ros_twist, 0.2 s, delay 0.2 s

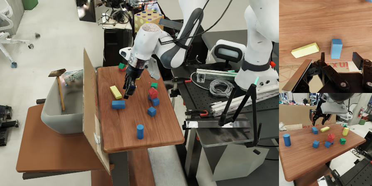R 636 78 84, 33 -1 -95, 3 100 0, 65. Camera 679 1067 913, -8 -76 -64, -99 11 0

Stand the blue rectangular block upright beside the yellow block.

twist: {linear: {x: -0.007, y: 0.000, z: -0.001}, angular: {x: -0.02, y: 0.01, z: 0.00}}
gripper: {position: 0.066}
